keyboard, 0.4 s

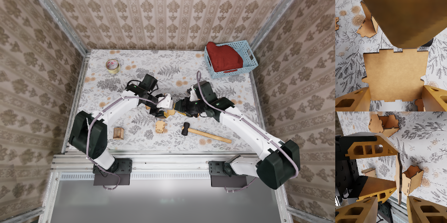R 55 681 247, -70 70 13, 69 71 -14, 28. L 5 728 261, 70 70 -15, -19 -2 -98, 52. Camera 850, 1 94 33, 100 -1 0

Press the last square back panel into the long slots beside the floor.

R> a6 f6 w1 x1 L> x11
